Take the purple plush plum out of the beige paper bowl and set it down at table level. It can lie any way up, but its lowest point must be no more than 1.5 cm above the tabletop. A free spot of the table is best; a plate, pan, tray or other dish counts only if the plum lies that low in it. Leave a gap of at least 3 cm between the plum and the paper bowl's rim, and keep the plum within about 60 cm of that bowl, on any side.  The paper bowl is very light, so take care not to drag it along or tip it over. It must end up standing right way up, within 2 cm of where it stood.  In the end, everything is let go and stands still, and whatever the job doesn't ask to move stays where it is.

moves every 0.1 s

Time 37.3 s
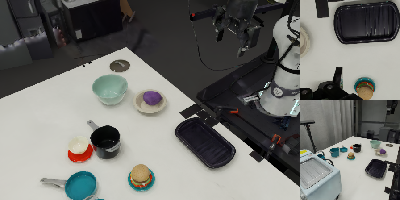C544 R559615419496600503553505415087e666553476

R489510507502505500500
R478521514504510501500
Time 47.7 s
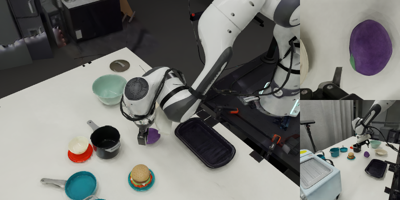C544 R497704415506594534484535408088e585575430

R503491498
R503497499
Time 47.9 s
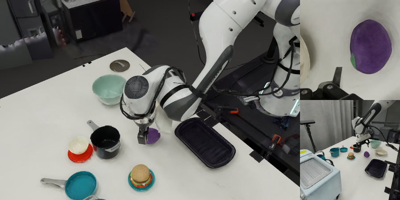C544 R497703415507594534484535408088e585575430

R502498499
R502498499
R502498499
R502498499
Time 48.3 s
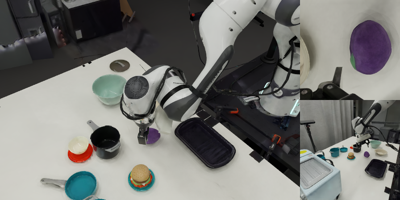C544 R497703414507594534484535408088e585575430

R502498500
R501498501
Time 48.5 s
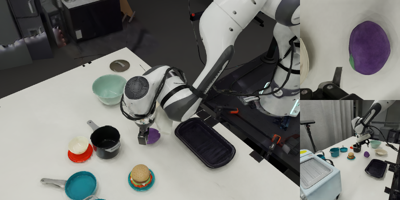C544 R498703414507594534484535408088e585575430

R501498502
R501499502
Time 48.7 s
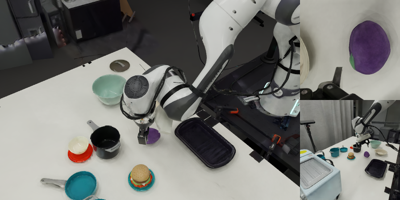C544 R497703414507594534484534407088e585575430

R501499502
R502500501
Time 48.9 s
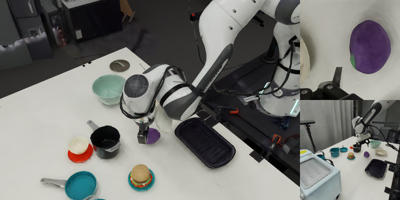C544 R497702414507594533484534407088e585574430

R502501501
hold
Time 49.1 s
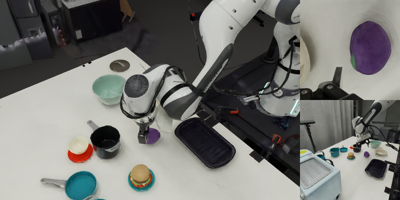C544 R498702414507594533484534407088e585574430

hold
hold
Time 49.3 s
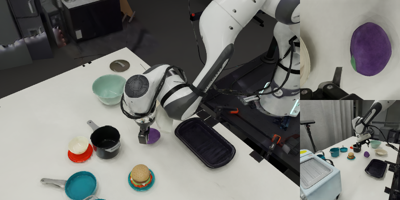C544 R498703415507594534484534407088e586574430

hold
hold
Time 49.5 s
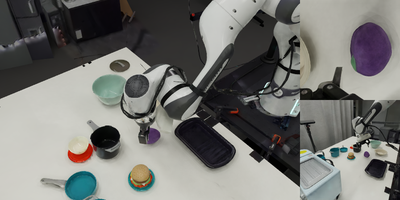C544 R498703415507594534484534407088e586574430

hold
hold
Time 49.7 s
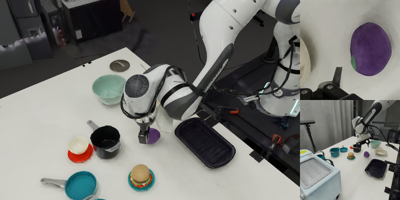C544 R498703415507594534484534407088e586574430

hold
hold
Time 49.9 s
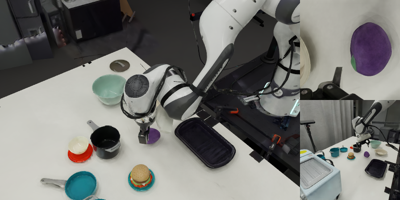C544 R498703415507594534484534407088e586574430

hold
hold
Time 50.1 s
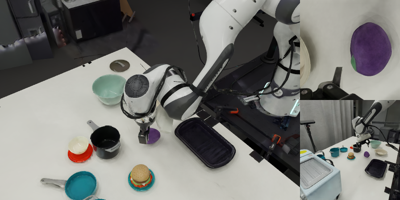C544 R498702415507594534484534407088e586574430

hold
hold
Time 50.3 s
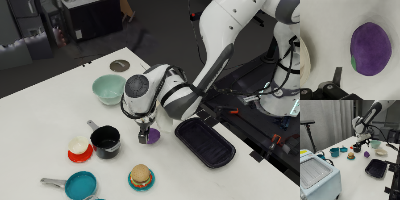C544 R498702415507594534484534407088e586574430

done
